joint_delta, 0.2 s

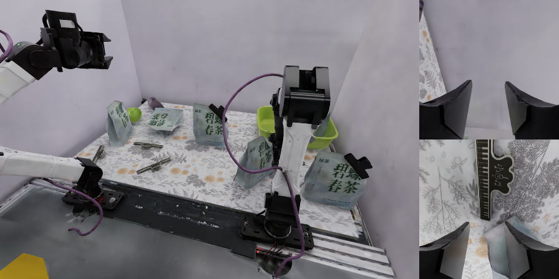R joints -1 103 69 -54 13 78, 315 -316 44, 1 -24 -97, -98 -19 3, 45. L joints -28 44 71 -35 -47 -90, 254 284 442, 93 34 -9, 12 -7 99, 47. Camera -365 -186 576, 80 17 -57, 20 -98 -1

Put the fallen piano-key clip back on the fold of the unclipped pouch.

R500486489505515504501 L500500500500500500501
